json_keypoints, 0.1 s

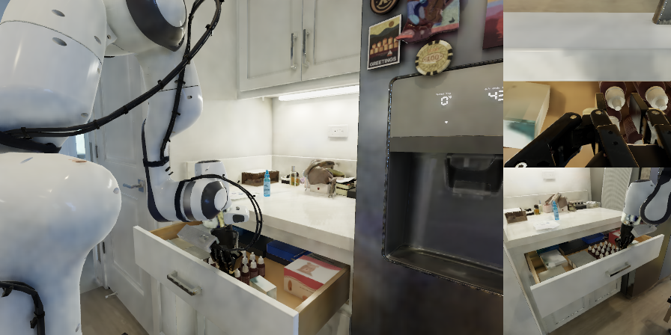R 482 -34 -128, 16 -7 -98, 39 92 0, 28. Camera -183 -369 278, 93 36 -12, 36 -93 0
{"arm": {"points": [463.0, -25.9, -9.6, 473.1, -56.3, -127.8, 491.8, -11.6, -127.8]}}

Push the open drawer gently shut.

{"arm": {"points": [461.2, -25.5, 25.0, 470.6, -55.9, -93.2, 489.2, -11.2, -93.3]}}
